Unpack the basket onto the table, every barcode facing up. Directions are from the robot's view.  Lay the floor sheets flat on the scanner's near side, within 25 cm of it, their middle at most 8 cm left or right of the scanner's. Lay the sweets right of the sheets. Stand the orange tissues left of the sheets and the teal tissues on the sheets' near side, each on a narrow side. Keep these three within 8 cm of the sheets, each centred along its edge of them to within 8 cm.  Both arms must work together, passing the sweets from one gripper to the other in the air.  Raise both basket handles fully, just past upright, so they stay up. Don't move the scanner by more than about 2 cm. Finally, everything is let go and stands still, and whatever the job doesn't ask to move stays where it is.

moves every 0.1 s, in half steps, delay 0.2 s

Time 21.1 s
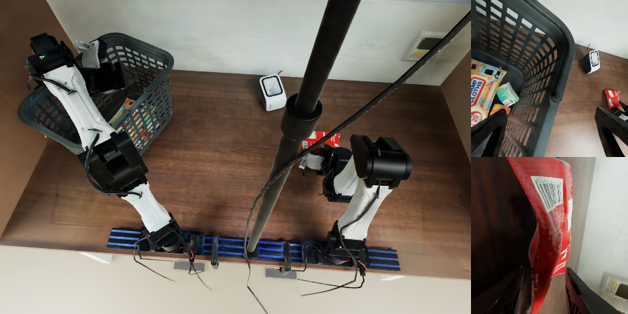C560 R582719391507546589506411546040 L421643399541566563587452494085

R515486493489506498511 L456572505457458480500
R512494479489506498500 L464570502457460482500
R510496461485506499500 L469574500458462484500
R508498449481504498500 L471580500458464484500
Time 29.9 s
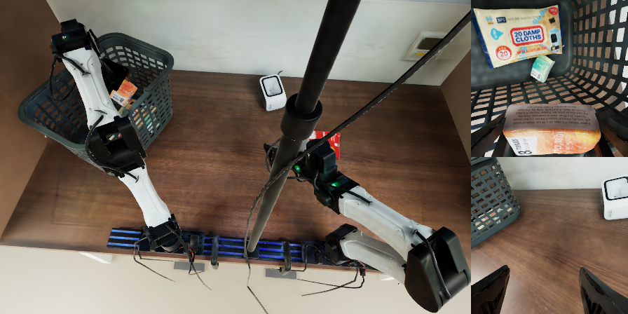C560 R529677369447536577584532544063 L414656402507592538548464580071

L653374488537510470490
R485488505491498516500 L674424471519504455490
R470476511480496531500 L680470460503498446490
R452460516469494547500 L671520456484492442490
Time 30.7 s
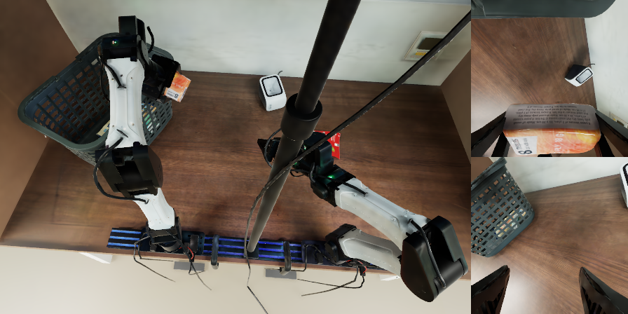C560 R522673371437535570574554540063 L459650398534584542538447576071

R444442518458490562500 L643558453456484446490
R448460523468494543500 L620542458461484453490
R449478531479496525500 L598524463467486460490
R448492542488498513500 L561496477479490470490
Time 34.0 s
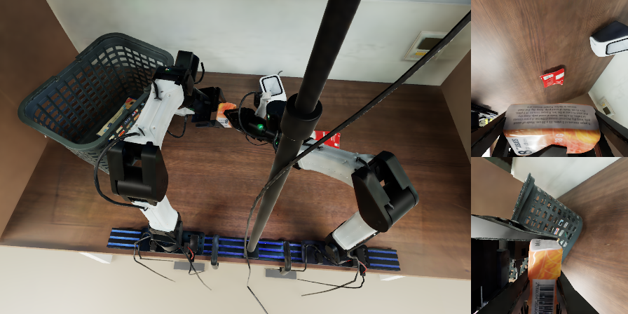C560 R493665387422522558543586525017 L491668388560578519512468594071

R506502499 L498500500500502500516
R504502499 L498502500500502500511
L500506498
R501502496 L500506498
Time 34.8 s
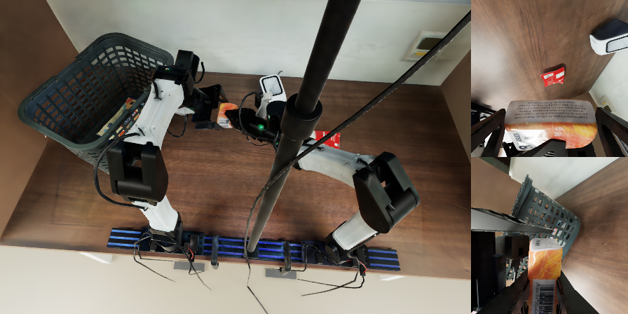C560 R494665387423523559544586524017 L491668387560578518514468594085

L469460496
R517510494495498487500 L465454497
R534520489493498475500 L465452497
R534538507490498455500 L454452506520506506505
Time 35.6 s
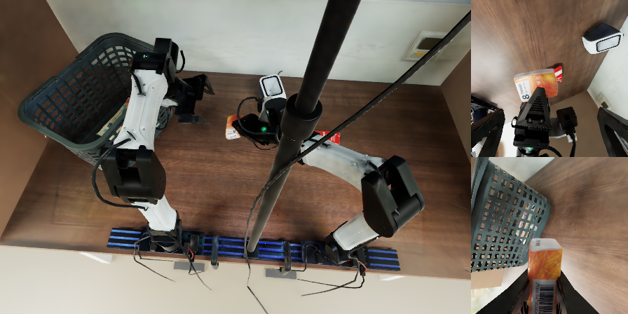C560 R499676384432552552566574512017 L480656386558579522516463592091

R517572572498494423500 L377424518565532556500
R517572572498494423500 L367422518562534562500
R519574570496492421500 L359426518559534567500
R513586563496492425500 L345440522549530567500
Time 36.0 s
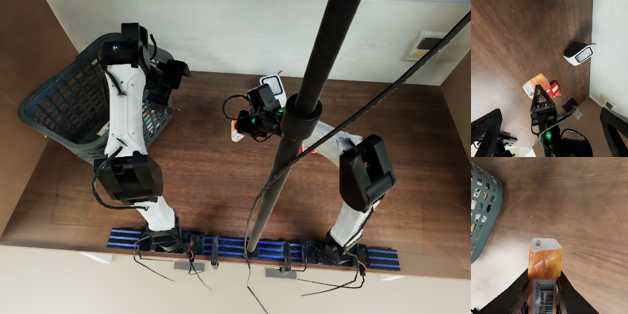C560 R503688392457580542589544508017 L462644390544580540535444575095

R510598555498490431500 L338462526536526566500
R506606540500492451500 L336508527518516556500
R506608527504494469500 L337540520507510543500
R502584518505496483500 L352578515495498526500
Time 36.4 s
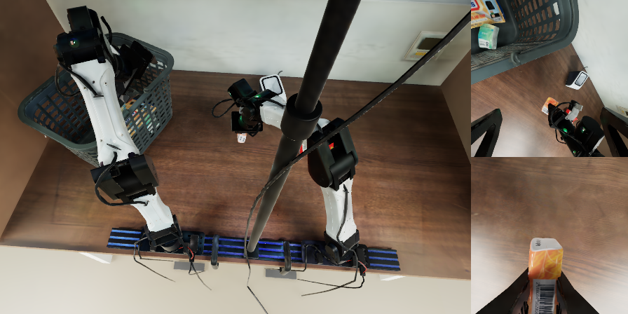C560 R505703399488593535599510509017 L436633393524578558559441555095

R504572501499496486500 L368606512488488511500
R507572492495496487500 L391640507478480494500
R504572491495496487500 L403656504474474485500
R504560489495496487500 L416666501471468480500
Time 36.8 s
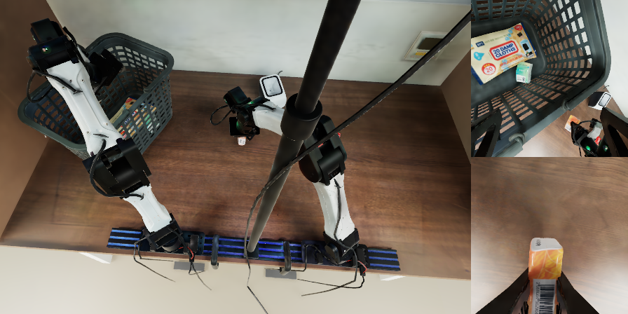C560 R505712403492592538599504510017 L412643395512580559564449557095

R504548489496496489500 L424670500470462476500
R502538491496496491533 L434670498469458472500
R502534491496496491533 L438670497469456470500
R503520485496496491523 L450646494472460475500
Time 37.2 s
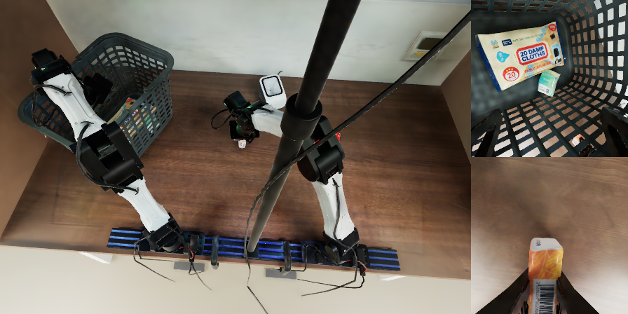C560 R506716403494592538599503510024 L399668397511585551551451571095

R502506481496496491506 L461622492477466478500
R504478471496496491508 L478574490485476487500
R505448464496496493506 L487544488490484492500
R499418478 L492526490493488495500
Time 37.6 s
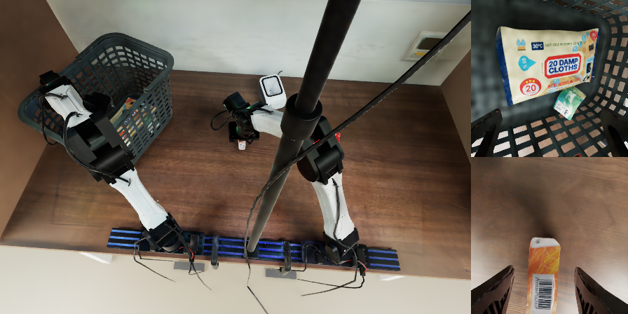C560 R506717401495593536599501511055 L392688398514589543532455583095

R493392495509500502500 L494524489493492497500
R495374507513502505500 L494524489493492497500
R500362508516502507500 L494524491493494497500
R524370497522506506500 L494520491495494497500
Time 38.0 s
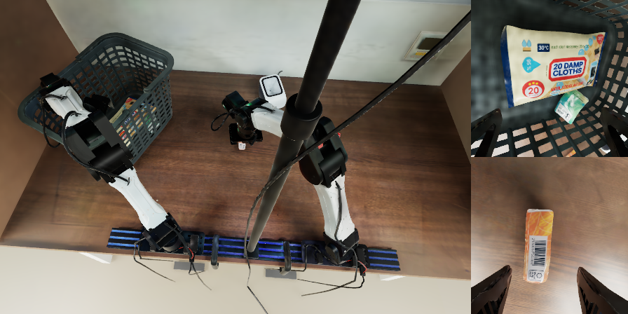C560 R508710395500595531599496513059 L391690398514590542529456585095

R545382489528508506500 L497516495
R587414467531514502500 L499510496
R619446454532518497500 L500504500
R644466447533522493500
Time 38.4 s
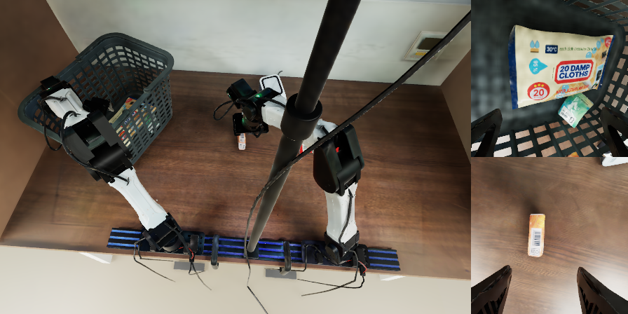C560 R512692393497592540599499511059 L390692397514590540526457587095

R659470448537526492500
R663468447539526492500
R662468445537524490500
R660470444536522488500
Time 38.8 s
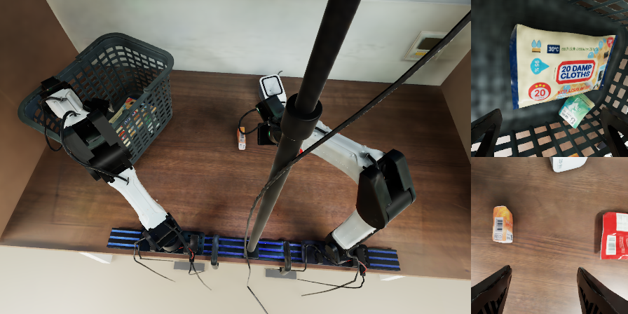C560 R533687383501582557600499501059 L390693396514591540525458587095

R656474445536522488500
R654476443534520487500
R651478441532520487500
R647480440532518487505
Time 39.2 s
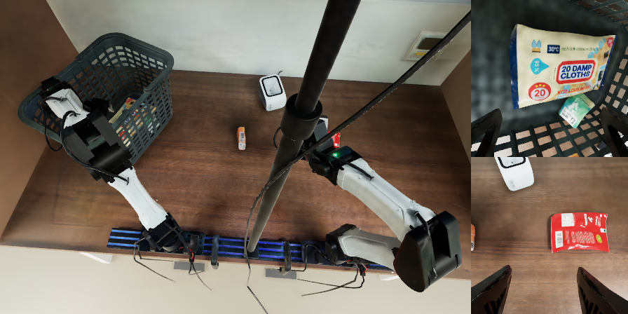C560 R559682373510567573599500486059 L390693396514591540525458587095

R638482438530512488505
R610490448524504489500
R578494461519494492500
R525502484507484494500
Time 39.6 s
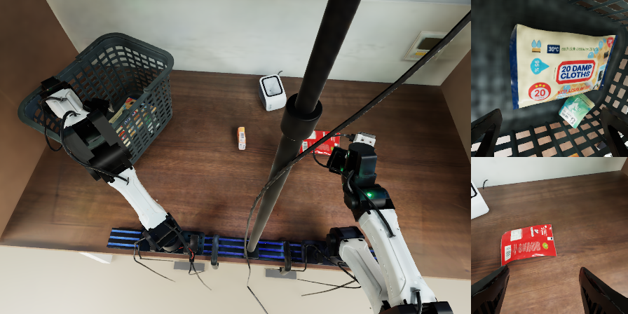C560 R588677361529548582594500466063 L390693396514591540525458587095

R490504500500478498500
R475502509498478500500
R485502505500486500500
R491502504500492500500
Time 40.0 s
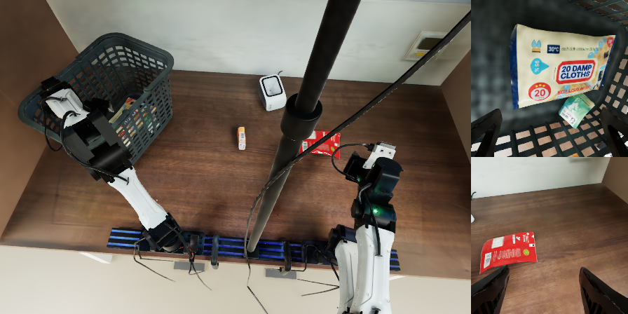C560 R596676357531542585594499466063 L390693396514591540525458587095

R494502501
hold
hold
hold
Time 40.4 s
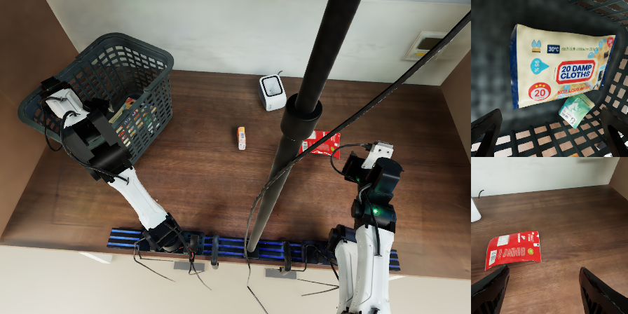C560 R595676358527542587595499470063 L390693396514591540525458587095

hold
hold
hold
L492544510500510502500
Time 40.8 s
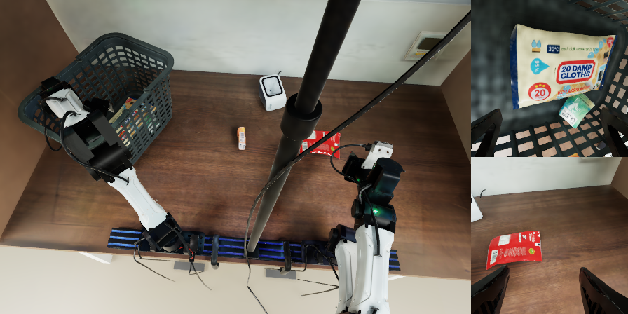C560 R595676358526542587596499471063 L390693396514591540525458587095

L482588520500518502500
L490610512498516498500
L505608495495512495500
L514574487495506495500
L512552487497504497500
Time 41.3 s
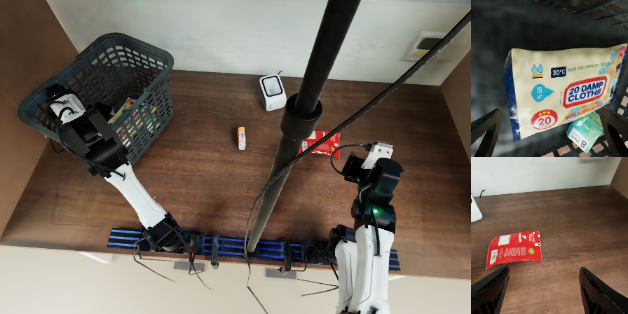C560 R595676358527542587596499471063 L387705401514590541531457585095

L510536490
L512530489497502495500
L512522487497500495500
L512518489
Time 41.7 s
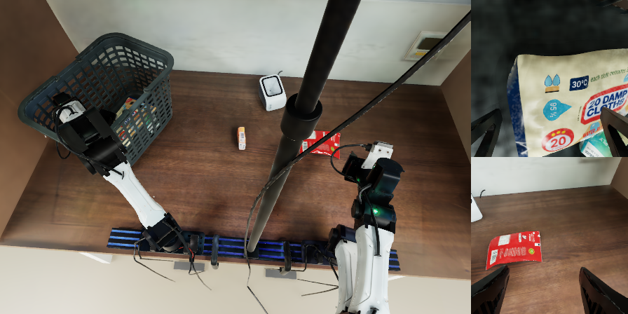C560 R595676358527542587596499471063 L387712400514590540533457584095

L512514489
L510514490
L510514490
L510514490
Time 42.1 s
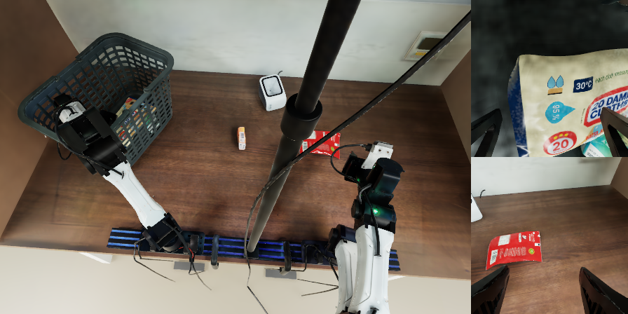C560 R595676358527542587596499471063 L387713400515590540533457584095

L510514490
L510514490
L510514490
L510514490
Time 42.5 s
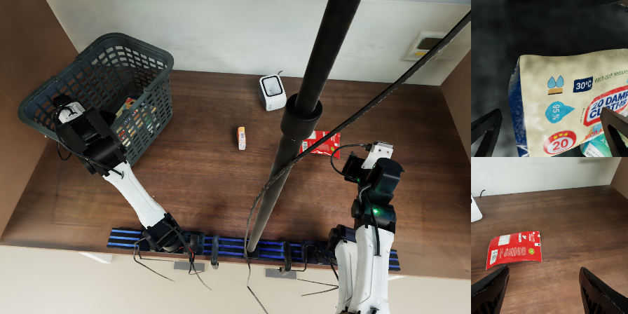C560 R595676358527542587596499471063 L387713400515590541532456584095

L510514490
L510514490
L510514490
L513510493
L514504499
L517504505
L517504511
L518502517
L521502524
L520498526500502498500
L517494523505502495500
L512492520511500494500
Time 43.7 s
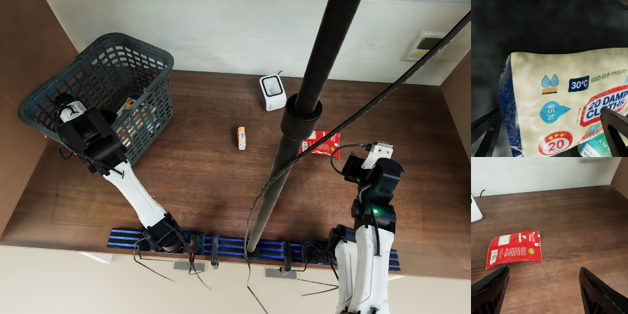C560 R595676358527542587596499471063 L388713402516590541532456584095

L513488522516500490500
L515490515520500488500
L517486513524500487500
L521486510525502484500
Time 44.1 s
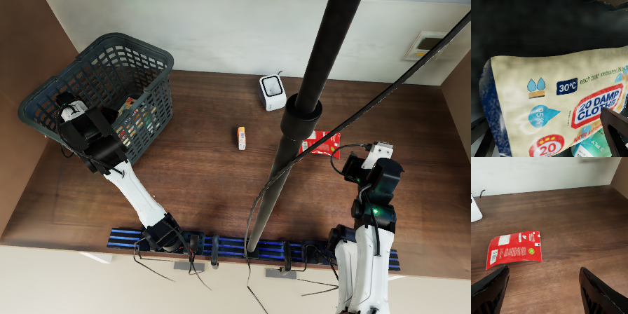C560 R595676358527542587596499471063 L389712404517587546532451581095

L524486507525502482500
L524490505517504486500
L523492503508502490500
L523494503503504493500
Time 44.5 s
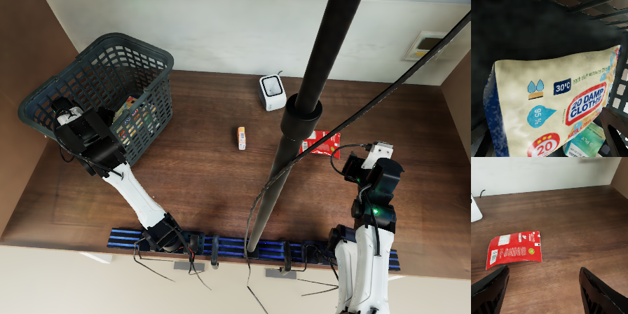C560 R595676358527542587596499471063 L388711406520579557528439574095

L523496501501502494500
L521496502501502494500
L521496502
L518496500
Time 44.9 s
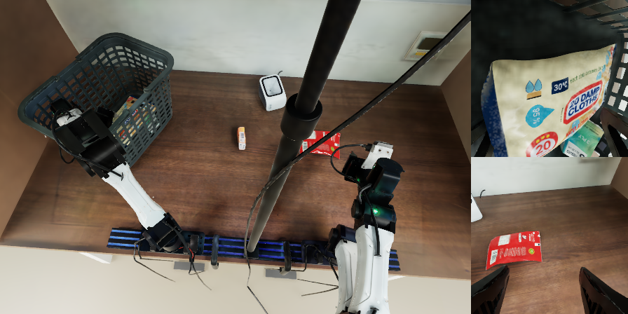C560 R595676358527542587596499471063 L388710406522578559527437573095

L516496501
L513496501
L509496502
L504496501
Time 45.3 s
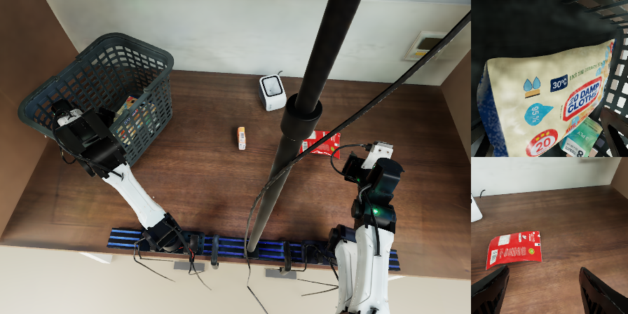C560 R595676358527542587596499471063 L390710406524577559526436572095

hold
hold
L498496500
L498496500
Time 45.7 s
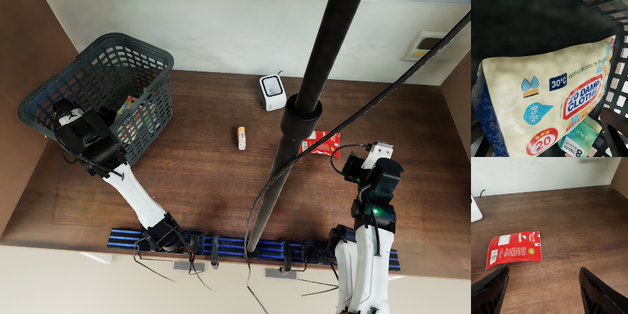C560 R595676358527542587596499471063 L391710406524577559526436572095

L496496501
L496496499
L496496499
L496496501
L496496501
L496494501
L496492501
L497488503502500502500
L497484503
L495476505506500501500
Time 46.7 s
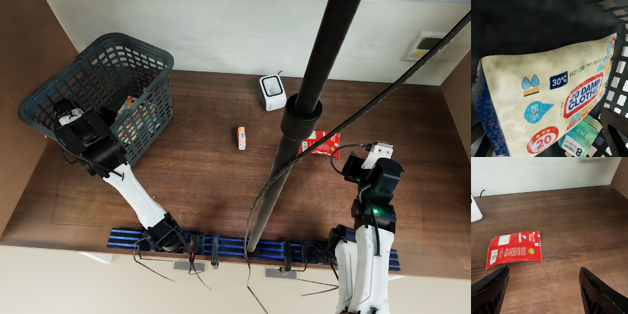C560 R595676358527542587596499471063 L391710406525577559526436573095

L495470507508500500500
L496458509513500501500
L494446511515500501500
L495436513516500499500
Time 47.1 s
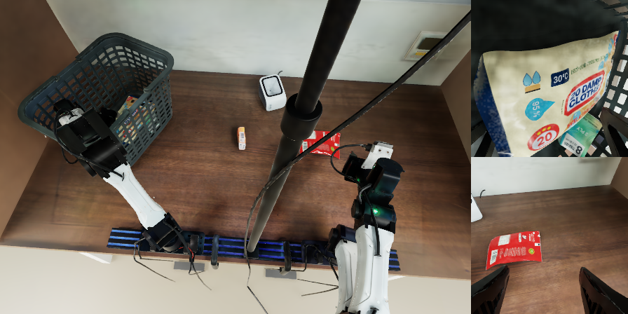C560 R595676358527542587596499471063 L392710405526577558525437573095

L495430513518500498500
L489426517520500498493
L485422517522498499493
L484420520523498501483
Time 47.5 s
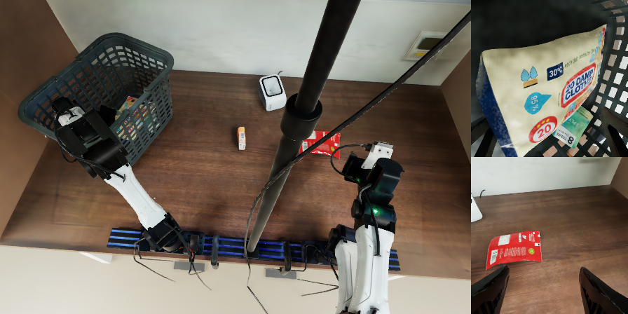C560 R595676358527542587596499471063 L394706405528575560524435572094

L481420516523498501486
L479424515523498501479
L477426515523498501484
L479428515523498501478
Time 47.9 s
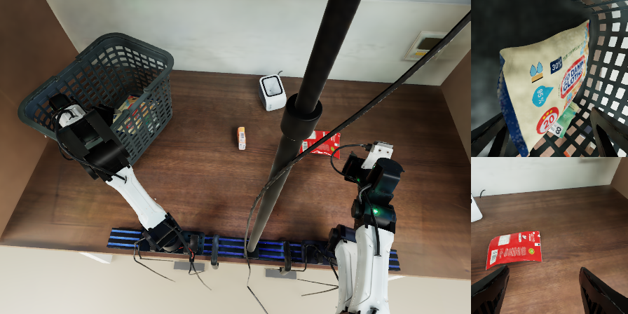C560 R595676358527542587596499471063 L395700406529572563523431569072

L481430516523498501484
L483432516521500502478
L483434516521500502484
L483436518519500502478
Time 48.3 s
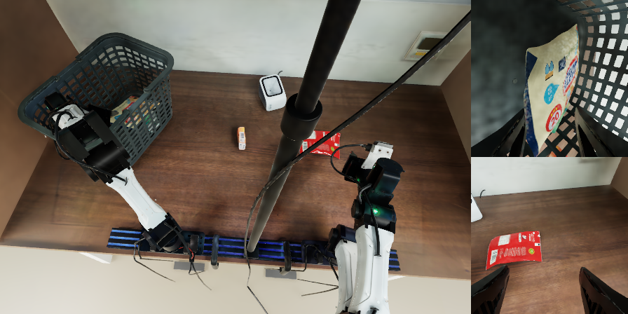C560 R595676358527542587596499471063 L394697406530569566521428566042

L485436517519500502485
L485436517517500503483
L487438517517500503490
L486436519517500505490
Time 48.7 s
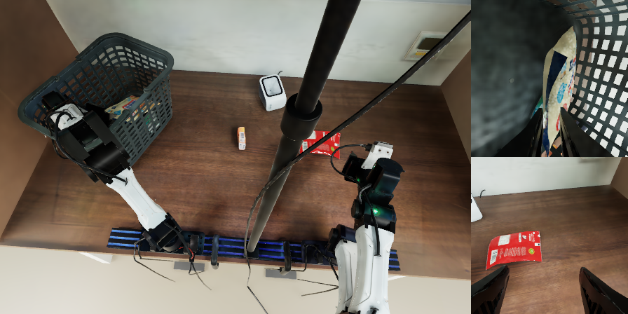C560 R595676358527542587596499471063 L394695406530568567520427566014

L487432523517500505494
L487428523517500505500
L487424523518502506500
L489428525520502506500
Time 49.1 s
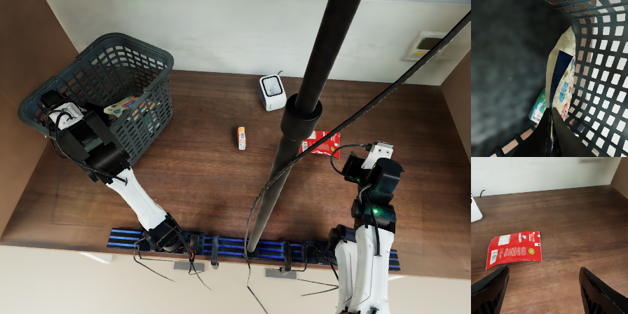C560 R595676358527542587596499471063 L394693406530569566519428566003

L489434525520502506498
L491436524520504506498
L491436524522504508498
L489438525522504508498
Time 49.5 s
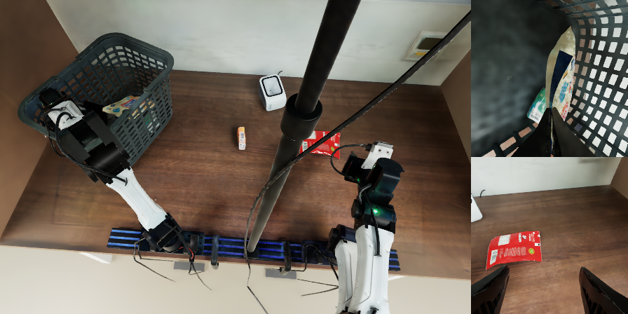C560 R595676358527542587596499471063 L393692406530569566518428567003

L491440524522504508498
L492442522520504506498
L495450517517504505498
L499460513515504501498
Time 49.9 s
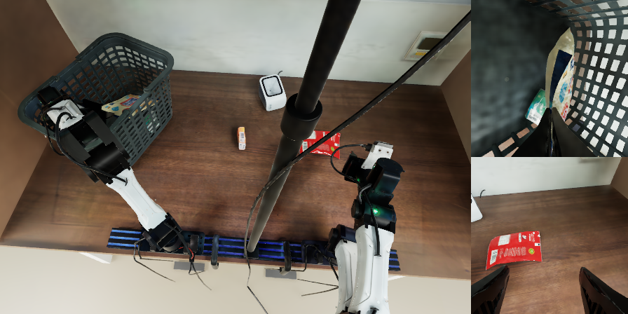C560 R595676358527542587596499471063 L392690407529568567519427566003

L502476508510504500499
L503488505506502499499
L502496502
hold
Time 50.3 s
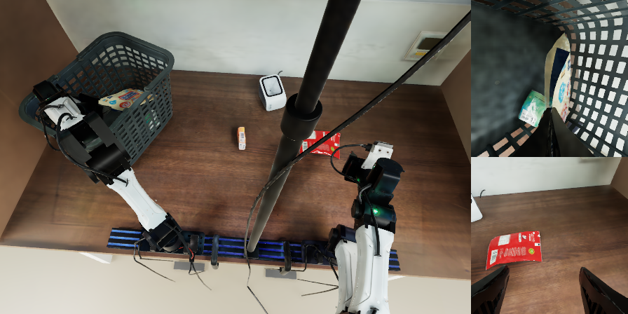C560 R595676358527542587596499471063 L392685409528565571522424561002

L502504498
L502506498
L499506496
L499506496
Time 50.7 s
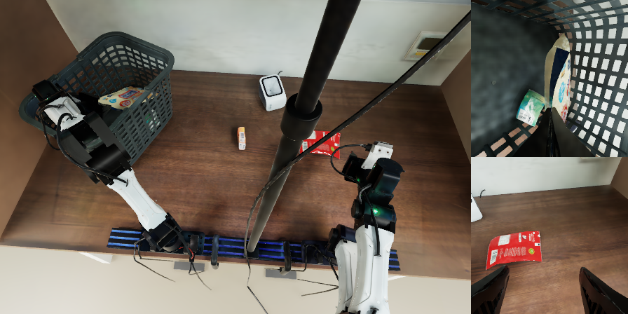C560 R595676358527542587596499471063 L392684410529564572522423560002

L499506496
L499506496
L500506498
L500506498
L496488491
L492470483
L490448480
L481434479
L481424477504500507499
L487420476502500508499
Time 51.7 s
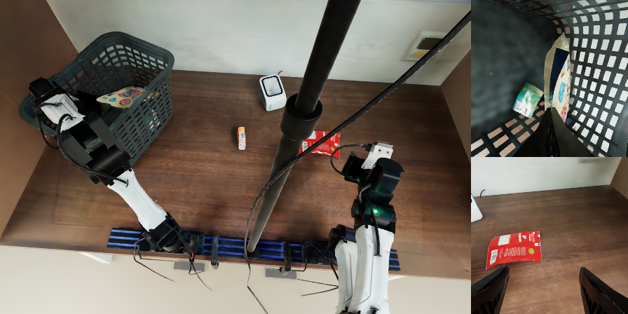C560 R595676358527542587596499471063 L393679408531564571519423561002

L495408475500498510499
L500396473501498512499
L506376468503494514499
L508362461503492516499
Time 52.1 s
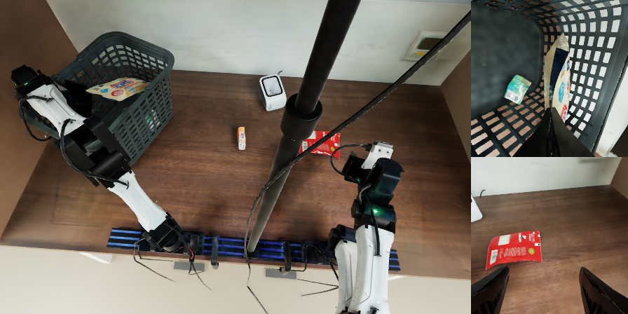C560 R595676358527542587596499471063 L393664404531563571520423560002

L519356455504488518499
L527356453502482518499
L547368451504478518499
L561382452504476518499
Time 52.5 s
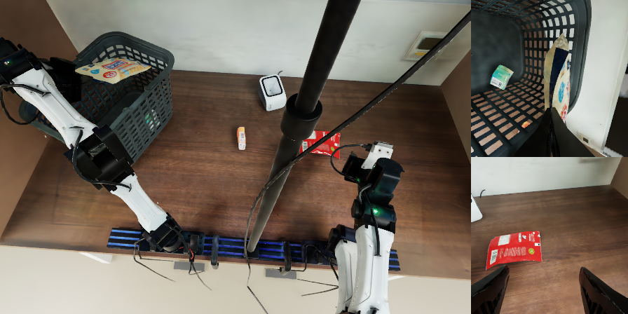C560 R595676358527542587596499471063 L398637398525561575524421556002

L588402451501474514499
L600414450501474514499
L608438449497474515499
L608458451493472516499
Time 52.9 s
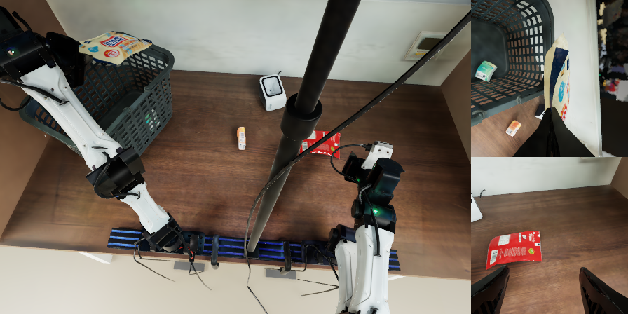C560 R595676358527542587596499471063 L413613390514556582529419551002

L608504459484478520499
L600540469477480525499
L578590492468492531499
L557618517465500538499
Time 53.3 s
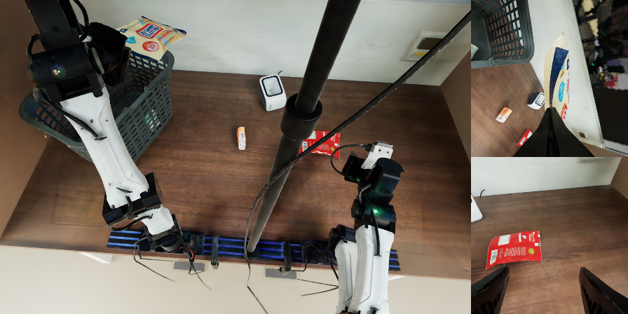C560 R595676358527542587596499471063 L444601379513553584538419545002

L537630539464506544499
L532628546469516545499
L542624546474528550499
L560626542476542552499
